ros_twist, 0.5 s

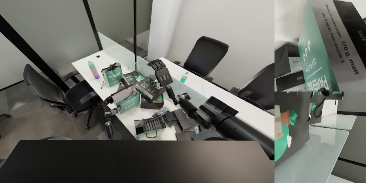R 757 -138 328, 28 96 -6, 93 -25 28, 102, tips -35 86 166, 27 195 216, 24 223 192, 24 241 160. L 519 187 185, 73 -41 55, -68 -33 66, 91, tips -40 -90 162, 18 -197 198, 6 -219 172, 4 -234 140. Base. Camera 113 1 948, 59 0 -81, 0 -100 0

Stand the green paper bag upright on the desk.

right_twist: {linear: {x: 0.000, y: 0.000, z: 0.000}, angular: {x: 0.00, y: 0.00, z: 0.00}}
right_gripper: {position: 0.102}
right_thumb: {thumb_x: 0.000, thumb_y: 0.000, thumb_z: 0.000}
right_index: {index_x: 0.000, index_y: 0.000, index_z: 0.000}
right_middle: {middle_x: 0.000, middle_y: 0.000, middle_z: 0.000}
right_ring: {ring_x: 0.000, ring_y: 0.000, ring_z: 0.000}
left_twist: {linear: {x: 0.000, y: 0.001, z: -0.007}, angular: {x: 0.00, y: 0.00, z: 0.00}}
left_gripper: {position: 0.089}
left_thumb: {thumb_x: 0.000, thumb_y: 0.000, thumb_z: 0.000}
left_index: {index_x: 0.000, index_y: 0.000, index_z: 0.000}
left_middle: {middle_x: 0.000, middle_y: 0.000, middle_z: 0.000}
left_ring: {ring_x: 0.000, ring_y: 0.000, ring_z: 0.000}
cmd_vel: {linear: {x: 0.000, y: 0.000}, angular: {z: 0.000}}
